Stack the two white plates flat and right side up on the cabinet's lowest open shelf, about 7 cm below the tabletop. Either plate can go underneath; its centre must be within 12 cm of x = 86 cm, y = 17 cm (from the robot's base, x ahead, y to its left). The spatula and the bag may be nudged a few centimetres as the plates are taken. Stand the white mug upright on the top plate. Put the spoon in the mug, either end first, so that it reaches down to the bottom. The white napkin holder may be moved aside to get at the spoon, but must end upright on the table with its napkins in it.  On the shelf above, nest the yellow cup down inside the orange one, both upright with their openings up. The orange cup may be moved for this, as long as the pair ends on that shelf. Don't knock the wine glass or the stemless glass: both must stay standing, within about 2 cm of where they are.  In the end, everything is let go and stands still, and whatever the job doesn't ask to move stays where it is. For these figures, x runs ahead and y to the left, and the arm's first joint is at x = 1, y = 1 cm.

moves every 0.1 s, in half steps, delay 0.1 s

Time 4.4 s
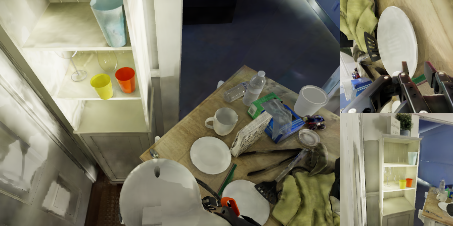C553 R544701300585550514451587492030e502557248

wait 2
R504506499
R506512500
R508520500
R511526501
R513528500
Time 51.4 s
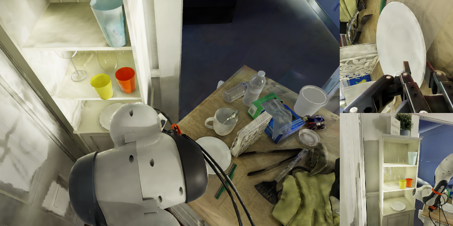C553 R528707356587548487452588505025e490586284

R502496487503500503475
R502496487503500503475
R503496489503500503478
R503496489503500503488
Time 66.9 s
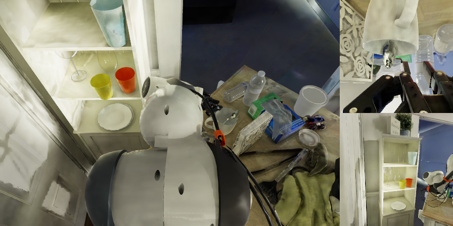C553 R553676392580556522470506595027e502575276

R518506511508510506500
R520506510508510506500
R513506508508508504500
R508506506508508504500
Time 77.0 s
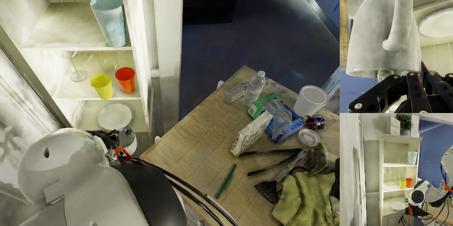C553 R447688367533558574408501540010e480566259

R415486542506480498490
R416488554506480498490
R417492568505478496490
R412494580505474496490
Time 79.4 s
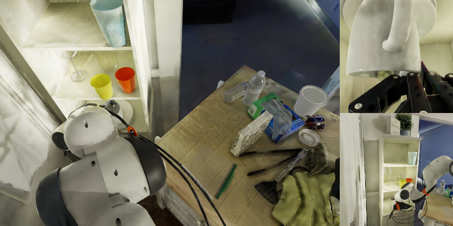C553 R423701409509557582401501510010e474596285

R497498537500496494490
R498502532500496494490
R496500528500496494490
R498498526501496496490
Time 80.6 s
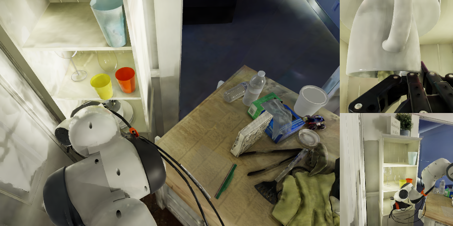C553 R423703414509557582400503508010e474600287

R499490503
R498490501
R498490501
R498490501
R498492501502500499517
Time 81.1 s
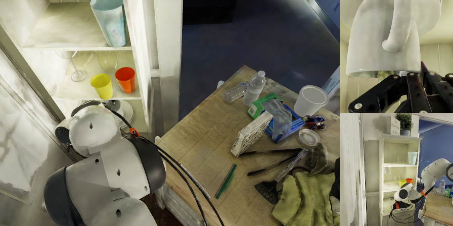C553 R423703414509557582400504508010e474601288

R499492498502500499517
R499494498502500499517
R500500494500500500508
R503506491
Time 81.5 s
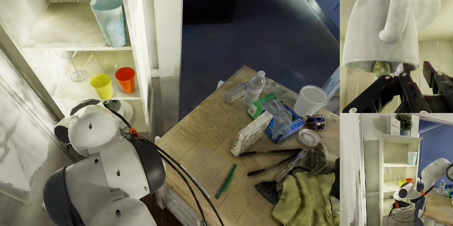C553 R422701415508556582400503508027e473601287

R506508492
R506508492
R506508492
R504506492
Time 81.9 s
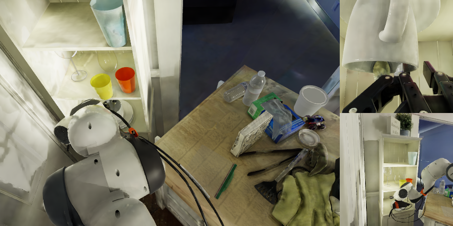C553 R422701415509556582400504508028e473601287

R503502495
hold
R499486484
R499474469
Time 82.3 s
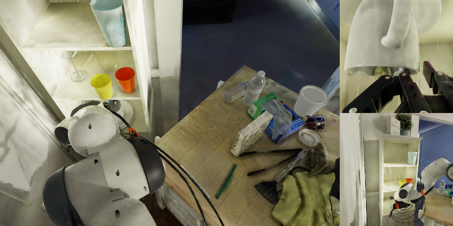C553 R422702414509557582400504508028e473600287

R495462451
R495454439503502501500
R498450421504508501500
R503450409507514502500
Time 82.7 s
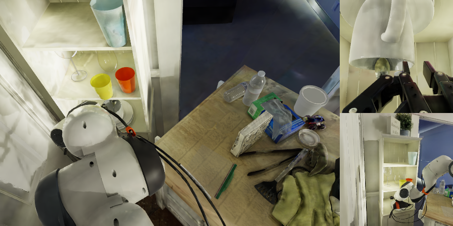C553 R421698409508557582400503507028e473594284

R505456410509516501500
R506456406511520501500
R510454405511522501500
R511452402513524500500
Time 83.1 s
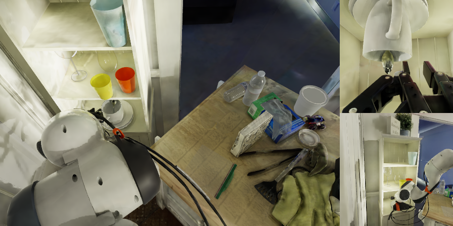C553 R421692397514554583401503515028e472585276

R510462426509518501500
R514434431516522499521
R519406435524526497521
R524374444531528492540
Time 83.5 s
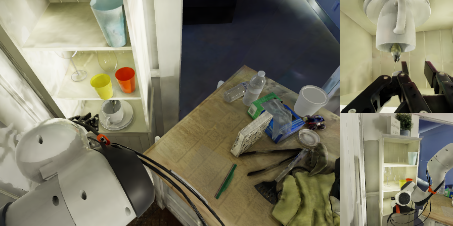C553 R422685386522548585403502524036e471577268

R522352449537526490533
R519348460536524489539
R519354469534524489530
R514386479527520492521
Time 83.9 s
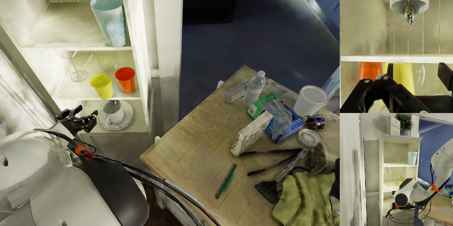C553 R425664381535529589407502536072e471571259

R508416485521516493512
R503456491511510496500
R500482494504506499500
R499498496
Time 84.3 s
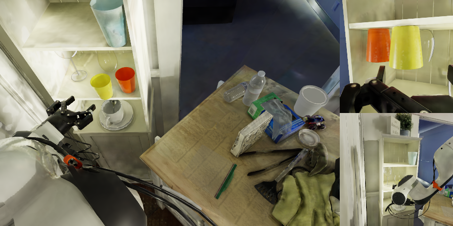C553 R426651379541518589409501542089e471568255

hold
hold
hold
R497500497
R496500499
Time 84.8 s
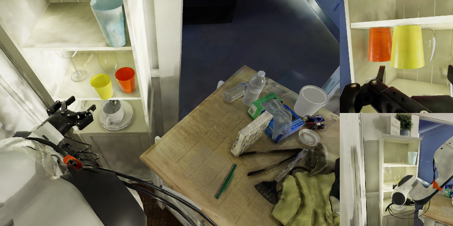C553 R427651378542518589410501543089e471568255

R494498500
R497498503
R497498505
R497498505
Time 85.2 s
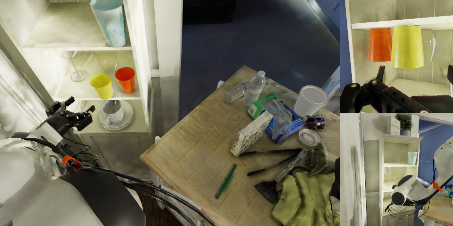C553 R426651378543518589410500543089e471568255

R499500504
R499502504
R501502504
R501504504
R507504523
R513504542
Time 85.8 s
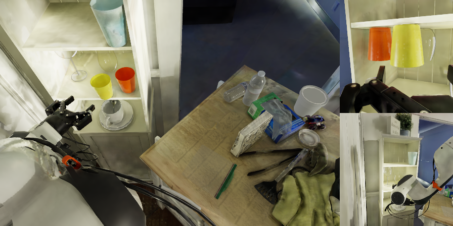C553 R426650378543518589410500543089e471568255

R522504569
R524508589
R521512594
R519512593
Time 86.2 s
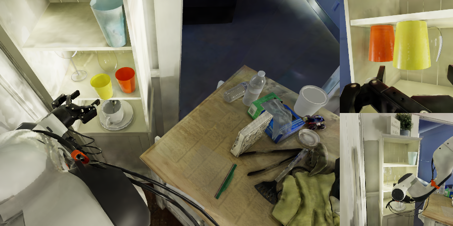C553 R431649385545518588411500546089e471569258

R510514579
R504512566502494499500
R501512556501494497500
R499510551501494497500
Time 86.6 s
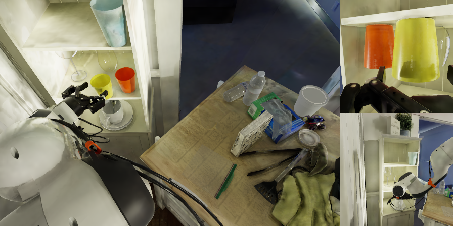C553 R436650395546518587411500546089e472572262

R496510541501492497500
R497508539502492499500
R496508535500492500500
R498508532500492500500
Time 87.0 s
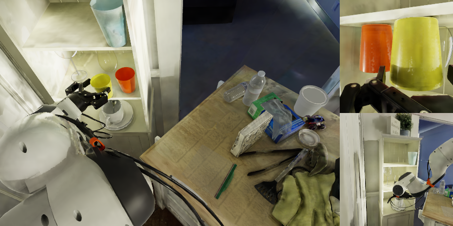C553 R437650400546518587411500546089e471574265

R494508529499492498500
R496506520501492497500
R498504513501492497500
R498504507501492497500
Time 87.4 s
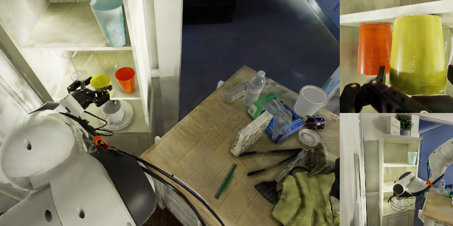C553 R438650402546518587411500546089e472574266

R501506502500494500500
R498506501500494500500
R498506501500494500500
R498506501500494500500
R498506501500494500500
R498506501500494500500
R498506501500494500500
hold
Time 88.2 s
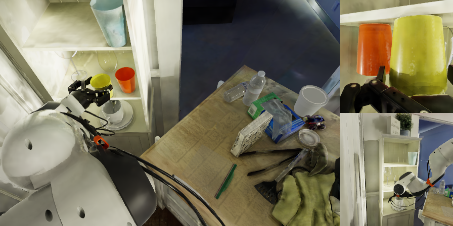C553 R438650402545518588411501545089e472574266

hold
hold
R499496496
R499496496
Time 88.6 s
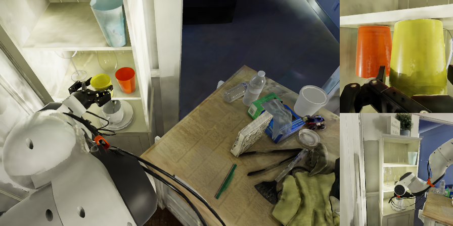C553 R438651402543518588410501544089e472574266

R499494498
R499496498
R499496498
hold
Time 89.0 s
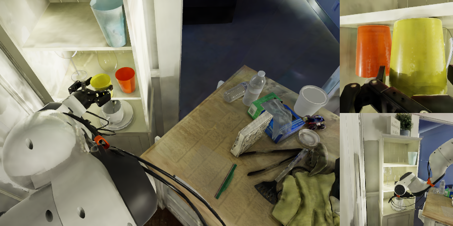C553 R438651402543518588410500544089e472574266

hold
hold
hold
R499500498500500500466
R500500500500500500466
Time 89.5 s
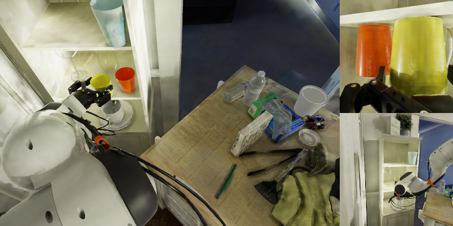C553 R438651402543518588410500544087e472574266

R500500500500500500470
R500500500500500500480
R500500500500500500482
R500500500500500500482
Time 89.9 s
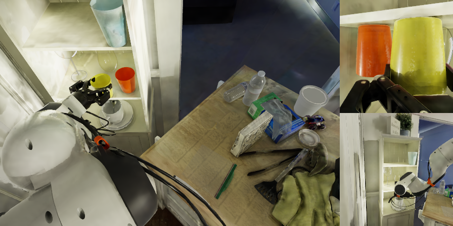C553 R438651402543518588410500544074e472574265

R500500500500500500482
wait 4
R500476500
R500450500
R500412500
R502384499
R503382497
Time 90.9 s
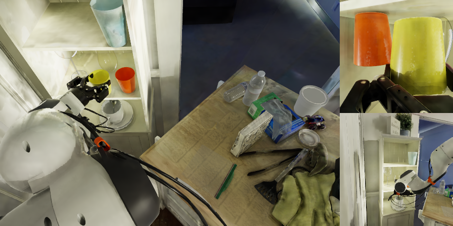C553 R438644402542517589410499543074e474572263

R505394496495502497490
R522424504495506497490
R537452511492510496490
R557482522492516496490
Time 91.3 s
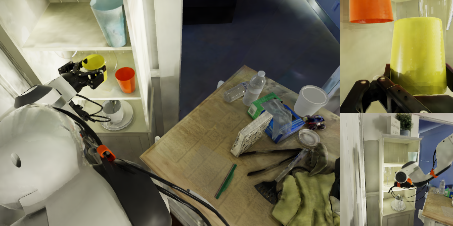C553 R439627402543515589410498544073e477567258

R572500530493518498490
R578506536493522498490
R582508539495524497490
R569506539495520497490
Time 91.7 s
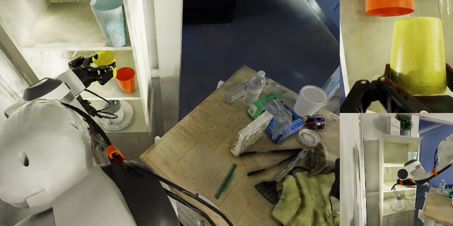C553 R449625404549516586413498550073e479566258

R558508536495516497490
R544510532495512497490
R534510529495510497490
R523518526495506497490
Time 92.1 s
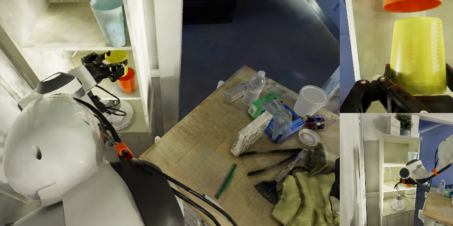C553 R458625407554516583416497555073e480567260

R514526525495506497490
R507542523495504497490
R502552520
R500560521
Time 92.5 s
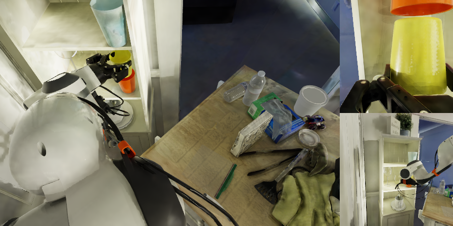C553 R461627408555517582417499556073e480567261

R500560519
R500556519
R499566517
R498572515
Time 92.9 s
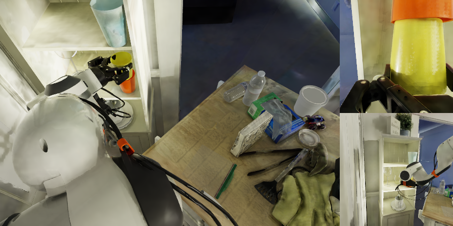C553 R461630409555516582417500556073e479568262

R498578515
R496570514
R496548514
R497528516
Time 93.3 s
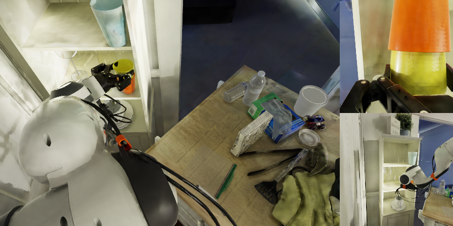C553 R461639409555518581417500556073e478571264

R495518516
R495514516
R495512516
R495510516
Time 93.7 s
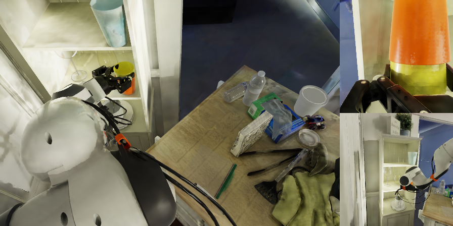C553 R461641409556518581418500557073e478571265

R497508516
R497508516
R496506514
R497504511
